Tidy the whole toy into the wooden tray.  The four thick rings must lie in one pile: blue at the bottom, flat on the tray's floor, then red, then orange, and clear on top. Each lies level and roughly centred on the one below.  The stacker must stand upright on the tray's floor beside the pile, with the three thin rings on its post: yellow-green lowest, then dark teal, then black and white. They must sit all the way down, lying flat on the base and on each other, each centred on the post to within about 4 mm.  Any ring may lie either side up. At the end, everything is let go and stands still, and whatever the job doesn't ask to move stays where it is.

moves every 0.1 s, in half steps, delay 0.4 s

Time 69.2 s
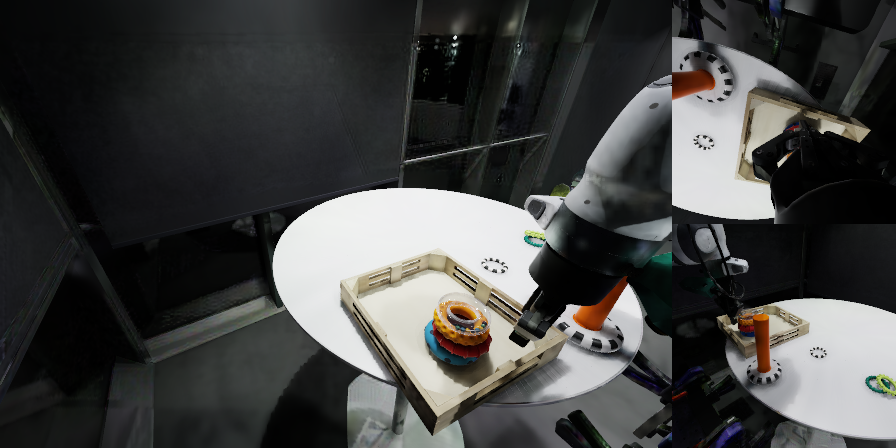C529 R561592316490599510426500433000e636446266

hold
hold
R503498496
R503498496
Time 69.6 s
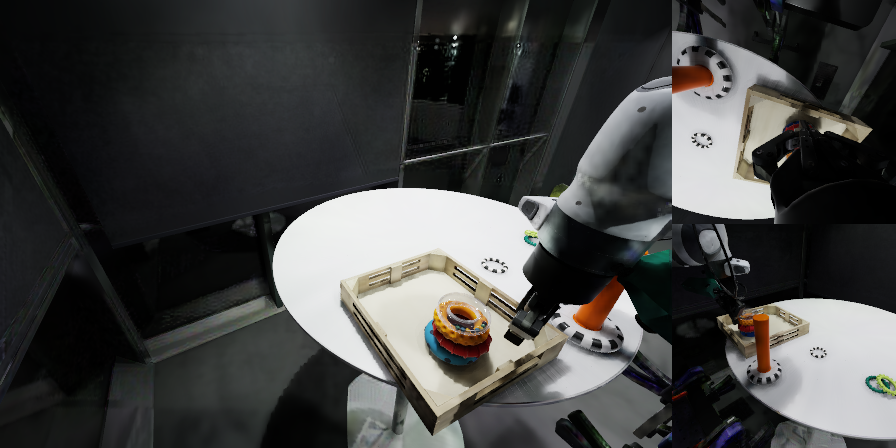C529 R560593318490599510426500432000e635447267

R503498496
R503498496
R503498496
R503498496
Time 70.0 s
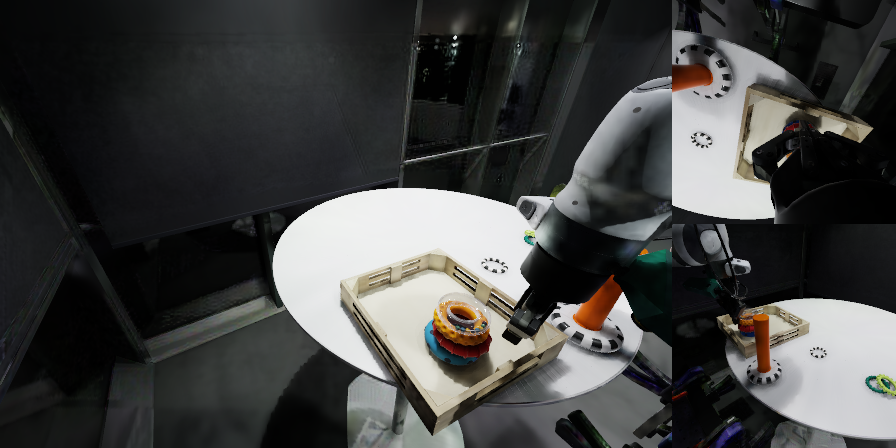C529 R560593318490599510426500433000e634447267

R503498496
R501508497
R499518498
R496532502
R495544503
R492540506
R487540506
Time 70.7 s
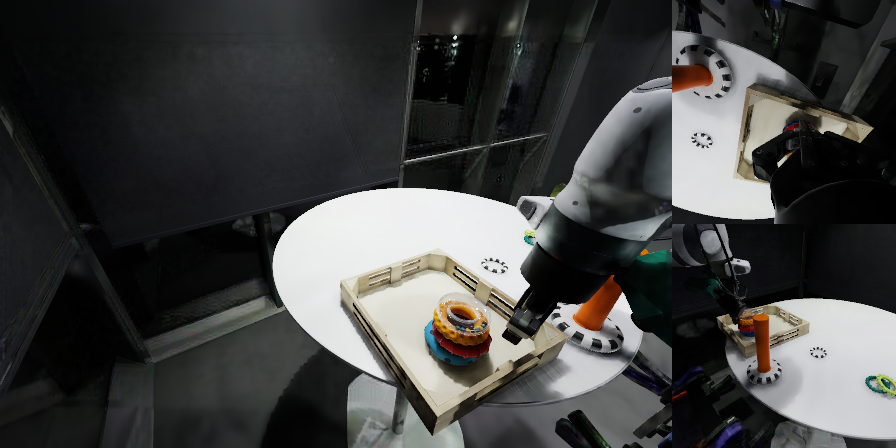C529 R560593318491599511426500433000e634447268

R484536508
R484530508
R480526509
R478522510
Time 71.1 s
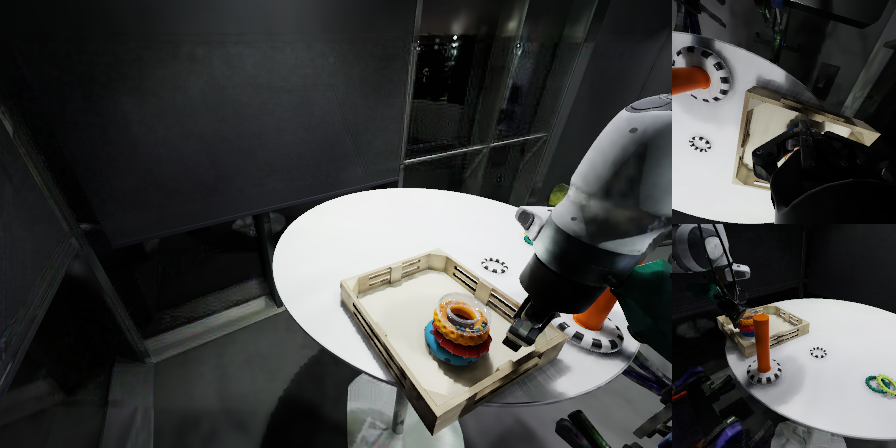C529 R561598318492599511426501433000e631448271

R478518510
R477514511
R475510512
R477508511
